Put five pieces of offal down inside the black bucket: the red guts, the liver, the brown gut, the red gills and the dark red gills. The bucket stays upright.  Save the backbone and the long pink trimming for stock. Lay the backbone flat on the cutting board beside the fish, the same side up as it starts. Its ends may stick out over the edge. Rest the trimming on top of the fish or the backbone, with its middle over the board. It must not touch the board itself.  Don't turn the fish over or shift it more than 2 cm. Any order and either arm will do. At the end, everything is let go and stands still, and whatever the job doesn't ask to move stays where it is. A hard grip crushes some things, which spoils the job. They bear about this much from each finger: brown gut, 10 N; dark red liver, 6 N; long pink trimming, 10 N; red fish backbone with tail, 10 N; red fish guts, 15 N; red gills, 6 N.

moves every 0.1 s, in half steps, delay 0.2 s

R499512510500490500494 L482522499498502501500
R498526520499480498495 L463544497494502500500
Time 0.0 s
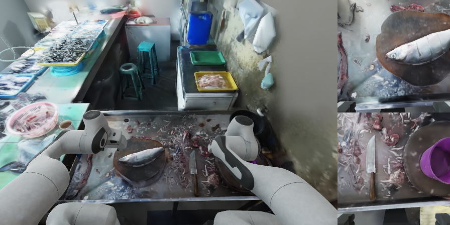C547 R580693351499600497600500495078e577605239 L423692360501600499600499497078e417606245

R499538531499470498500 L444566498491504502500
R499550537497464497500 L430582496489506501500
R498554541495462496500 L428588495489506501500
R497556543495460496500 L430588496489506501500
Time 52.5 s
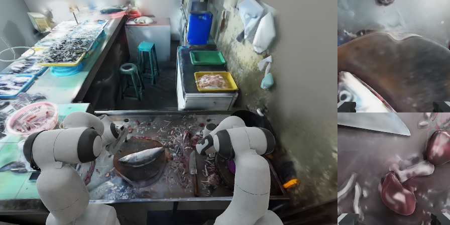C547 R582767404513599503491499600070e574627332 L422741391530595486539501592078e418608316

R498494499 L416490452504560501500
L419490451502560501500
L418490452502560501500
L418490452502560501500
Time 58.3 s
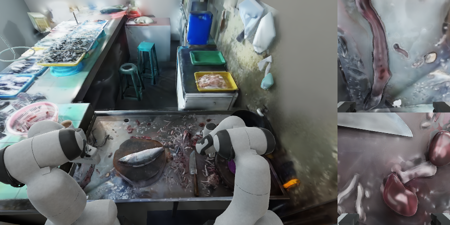C547 R581768403512599501490500600070e575628332 L369746359497595470599500490078e406606309

R503522509501496504500
R502522509501496504500
R502522509501496504500
R502522509500496506500
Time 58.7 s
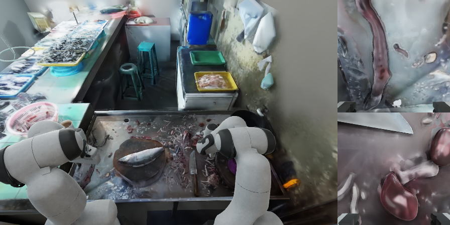C547 R582771404509600501489500599070e577630334 L369746359497595470599500490078e406606309

R502520509500496506500
R503520511500496506500
R503520511501496504500
R501522511501496504500
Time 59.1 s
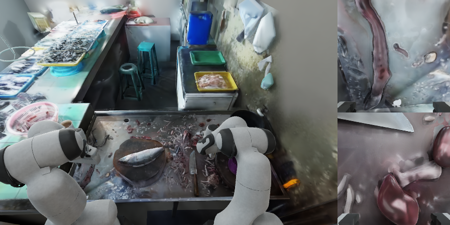C547 R582773405506600500488500599070e579632336 L369746359497595470599500490078e406606309

R500518508
R500518506
R500518506
R501520504
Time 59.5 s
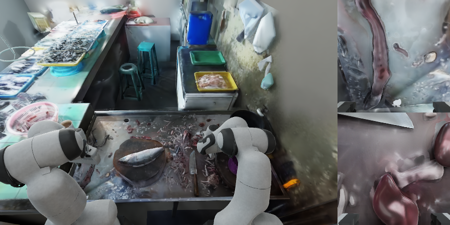C547 R583776406505600500487500599070e581635337 L369746359497595470599500490078e406606309

R501520504
R501520504
R501518504
R501516504
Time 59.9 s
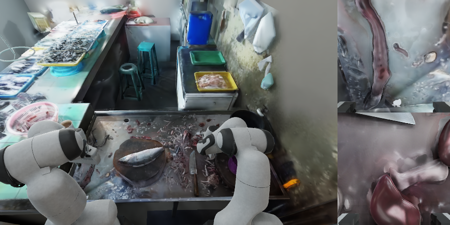C547 R583779406505600500487500599070e581636339 L369746359497595470599500490078e406606309

R501514504
R501512504
R501510504
R501508504
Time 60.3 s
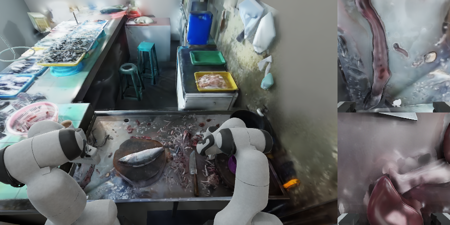C547 R582781406504600500487500599070e581638340 L369746359497595470599500490078e406606309

R501508502
R501508502
R501508502
R501508502
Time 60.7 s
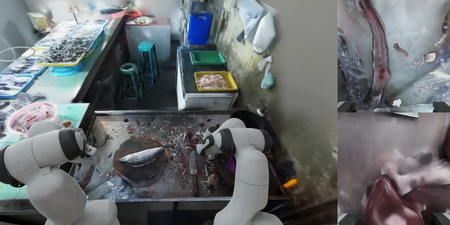C547 R582782406504600500487500599070e581639340 L369746359497595470599500490078e406606309

R503508503
R503508503
R500500500500500500500
hold
hold
hold
R500498500
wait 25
R500498500500500500476
R500498500500500500476
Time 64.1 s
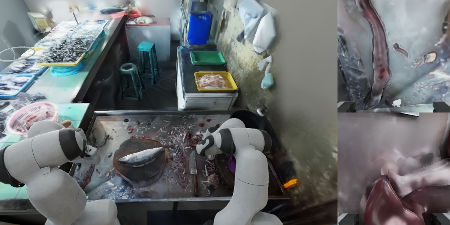C547 R582782406504600500487500599070e581639340 L369746359497595470600500490078e406606309

R501498498500500500487
hold
hold
hold
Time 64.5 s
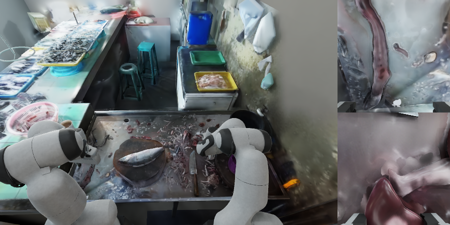C547 R582782406504600500487500599049e581639340 L369746359497595470600500490078e406606309

R499488498 L493520502500502500485
R499478498 L485540502500504500485
R499464498 L476566503500506500500
R500456494 L467584505500508500505
R499454489 L463588506500510500500
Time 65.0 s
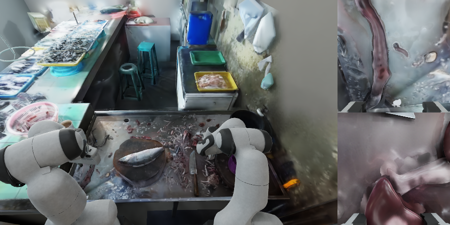C547 R582780407504600501487499599049e581638339 L369748359497595470599500490063e405608311

R500466487 L467572507500508500500
R500478485 L470562508501508498500
R500490485 L474554509502508499500
R500498485 L476548510502508499500
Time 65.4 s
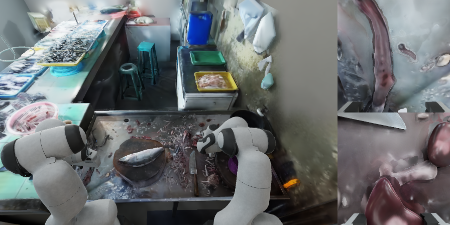C547 R582775408504600502487499599049e582635337 L365757359496595468599500488063e403612319

R502500488 L479546508502508499500
R501500490 L481542507503506497500
R500498492 L483540507503506497500
R499498496 L484538506505506497500
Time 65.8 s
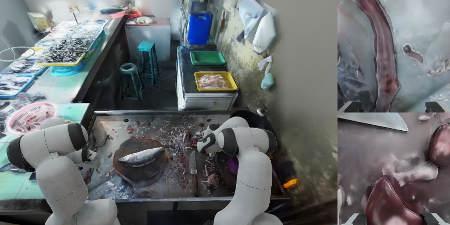C547 R582775407504600501487500599049e582634337 L363761359495595468599501486063e402615323

L484538506505506497500
L484536504502506499500
L486530504502506499500
L488524505502504499500
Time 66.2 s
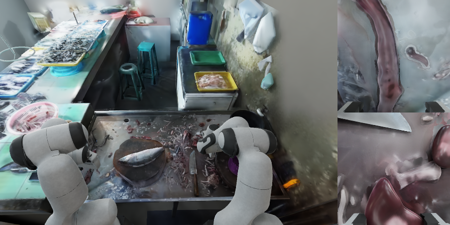C547 R582774406504600500487500599049e582633337 L362764360495595469599501485063e401617325

L490520505503504497500
L491518503505504497500
L491516503505504497500
L491516502503504497500
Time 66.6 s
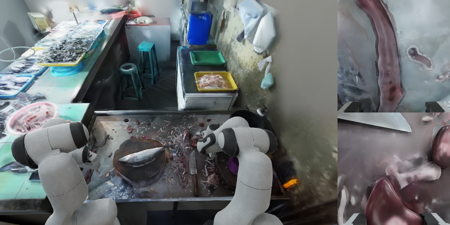C547 R582774406504600500487500599049e582633336 L362765360495595468599501485063e400618327

L494516500
L496512501
L498508501
hold
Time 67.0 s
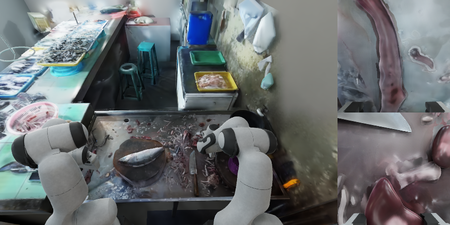C547 R582774406504600500487500599049e582633336 L361767360495595470599499484063e399619327

hold
hold
hold
hold
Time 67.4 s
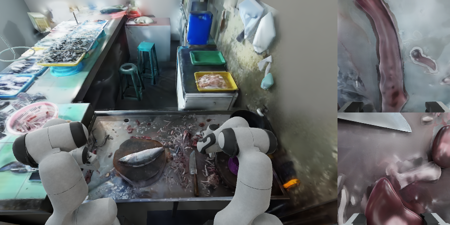C547 R582774406504600500487500599049e582632335 L361767360495595470599499483063e399620328

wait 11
R504470501
R506440502
R520398508497512503500
R534364510496524507500
R550346515493536510500
R560344516492544514500
R563348521491548516500
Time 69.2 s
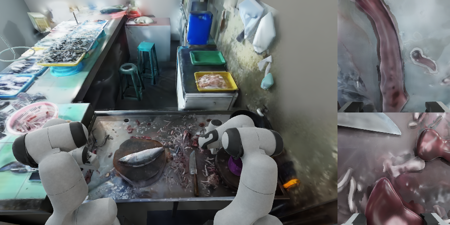C547 R587760409503600498495502600049e584626330 L361767360495595470599499483063e399619328

R560356524491548516500
R558362530491550516500
R555366533491552516500
R561376539490552518500
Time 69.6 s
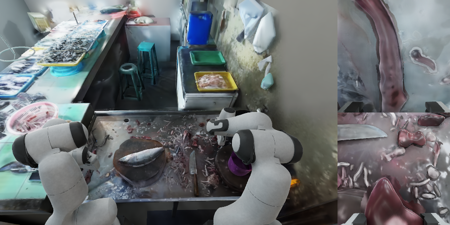C547 R598737412496600494517507598049e588617320 L361767360496595470599499483063e399619328

R570386544490554518500
R575412548493550517500
R577436550493546515500
R570456550492540512500
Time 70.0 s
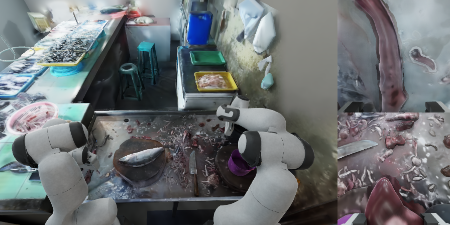C547 R609719416487599491540513591049e591615317 L361767360496595470599499483063e399619328

R571478555492538514500
R573494562492536514500
R580502566493536515500
R560506558495528511500
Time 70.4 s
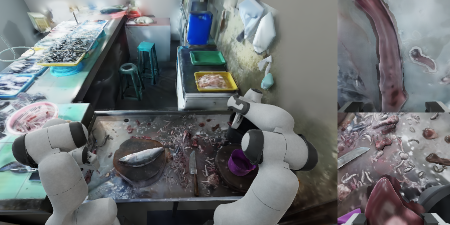C547 R621711420480598491555518581049e595617319 L361767360496595470599499483063e399619328

R560508558495526511500
R563508561495528511500
R568506564495530511500
R560506558497526510500
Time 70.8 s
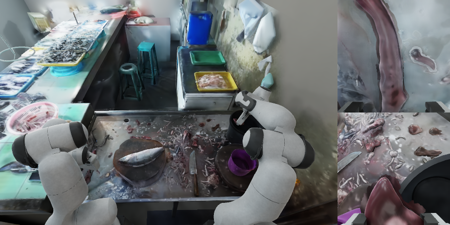C547 R631711425475597491565523573049e601624324 L361767360496595470599499483063e399619328

R555508554497522510500
R546508549498520508500
R540506548498518508500
R535504544498516508500
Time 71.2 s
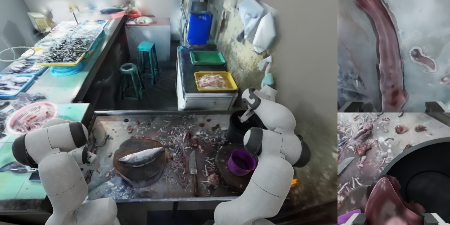C547 R641711430472596492572527564049e606631329 L361767360496595470599499483063e399619328

R528504540498514508500
R523504536500512506500
R519506533500512506500
R516506530501510504500
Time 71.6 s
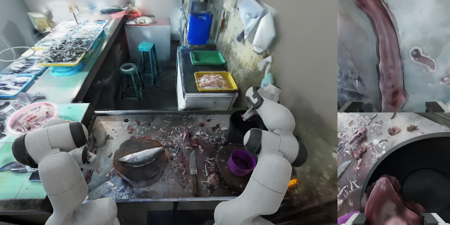C547 R646711433469595492575529560049e609637332 L361767360496595470599499483063e399619328

R517504528501510504500
R517504528501510504500
R511504524501508504500
R506504523501506504500
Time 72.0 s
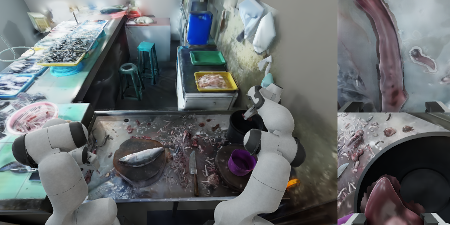C547 R649712435469595493577530557049e611641333 L361767360496595470599499483063e399619328

R501504519501506504500
R499504518501504504500
R497502516
R498502514
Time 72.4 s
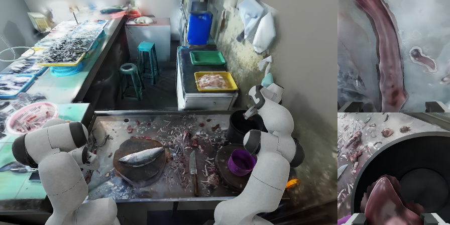C547 R650712436468595493577530556049e612643334 L361767360496595470599499483063e399619328

R498504512
R500504508
R498502506
hold
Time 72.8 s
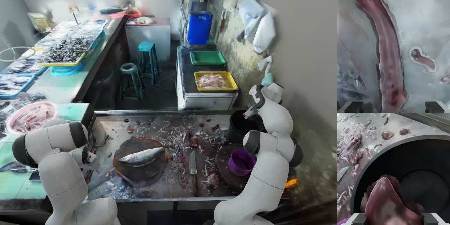C547 R650712437466594494577531555049e612645335 L361767360496595470599499483063e399619328

hold
hold
hold
hold
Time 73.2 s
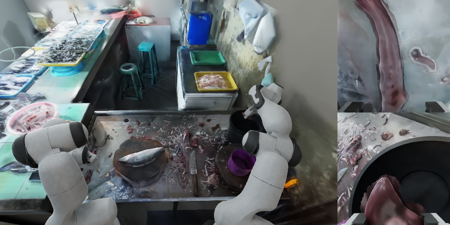C547 R649712438466594494578531555049e612646336 L361767360496595470599499483063e399619328

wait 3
R498528499
R498556499
R496584501
R496604505
R498608508
R497606510
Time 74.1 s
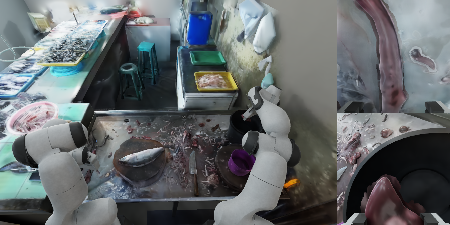C547 R649720437466594492578533554049e612649337 L361767360496595470599499483063e399619328

R498604508507498498500
R498600508507498498500
R498600508507498498500
R500600508506498500500
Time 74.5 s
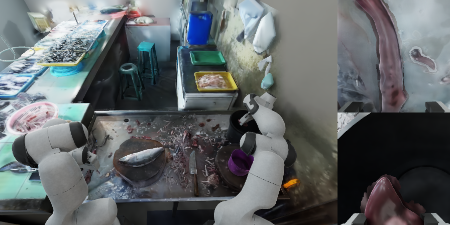C547 R649736438466594492578533553049e613655339 L361767360496595470599499483063e399619328

R500598508506498500500
R499600510508496500500
R500600513509496498500
R502596515509496498500
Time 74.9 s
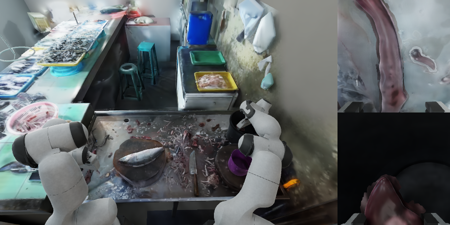C547 R648750437466594491578533552049e614661341 L361767360496595470599499483063e399619328

R501570517509498498500
R502560520510498501500
R502550521510498501500
R502546521510498501500
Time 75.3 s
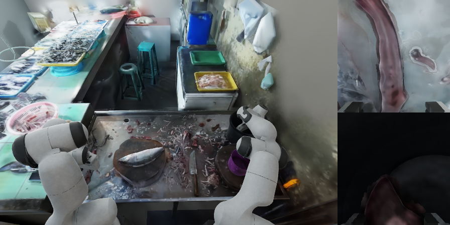C547 R648763436466594491578533552049e614668342 L361767360496595470599499483063e399619328

R504540520511498499500
R505536518511498499500
R503532518510498501500
R503528518508498500500
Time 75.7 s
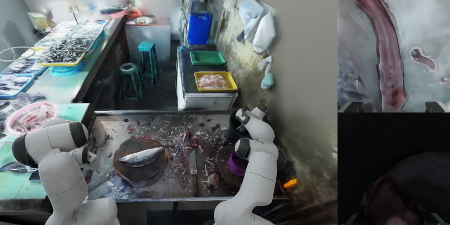C547 R648768436467594491578533553049e614672343 L361767360496595470599499483063e399619328

R503526518508498500500
R503526518508498500500
R504526516508498500500
R502522515508498500500
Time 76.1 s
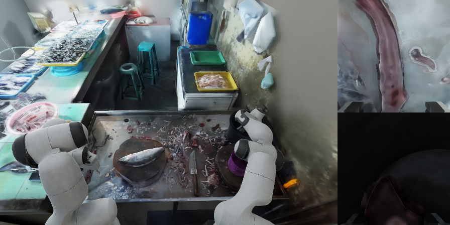C547 R648771437467594491578533553049e614675343 L361767360496595470599499483063e399619328

R502518513508498500500
R502512513508498500516
R502510513508498500516
R502508513508498500511
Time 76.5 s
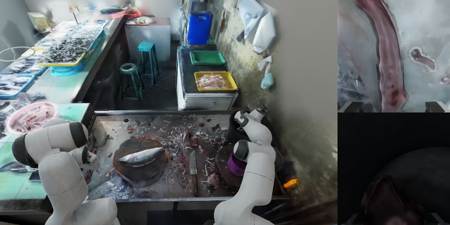C547 R648773437467594491578533553054e615677343 L361767360496595470599499483063e399619328

R502508513508498500500
R503508511508498500500
R504506507
R506504502
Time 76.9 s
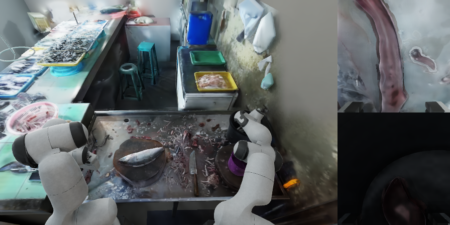C547 R648774438466594493578532554065e615678343 L361767360496595470599499483063e399619328

R504500501
hold
hold
hold
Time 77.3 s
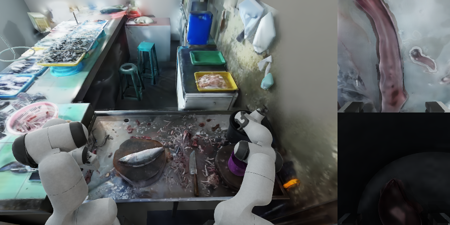C547 R649774439466594495578531555065e615679343 L361767360496595470599499483063e399619328

hold
hold
R499470498
R499440498
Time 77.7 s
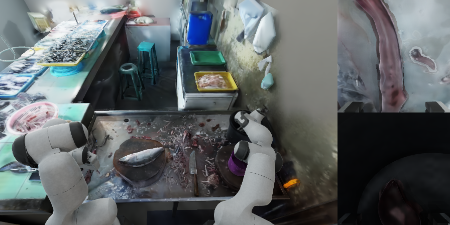C547 R649774439466594495578531555065e615678343 L361767360496595470599499483063e399619328

R499396498
R497358495
R494336486493500502500
R489326476491502503500
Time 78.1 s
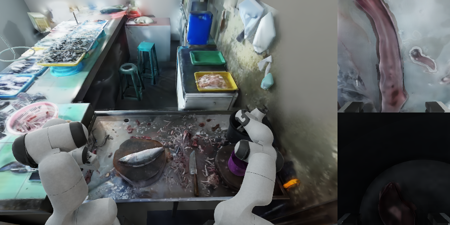C547 R650766442468595498578528556065e615674342 L361767360496595470599499483063e399619328

R488328471491502503500
R487334467491502503500
R488340465489508501500
R488342465490514499500
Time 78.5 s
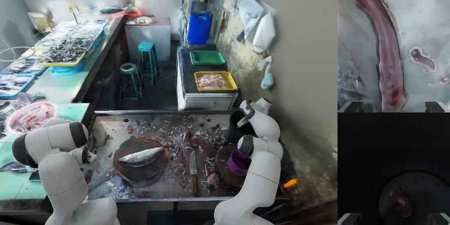C547 R650741443468595498577527557065e614661341 L361767360496595470599499483063e399619328

R456366460489522497505
R422388454488526492505
R397430446488526492500
R385464445488524490500
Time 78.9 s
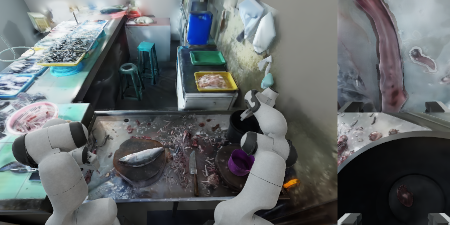C547 R648720443470595500582526551067e611648337 L361767360496595470599499483063e399619328

R387486439490522491500
R422498441492516493500
R429498439493518494500
R430496439494520492500
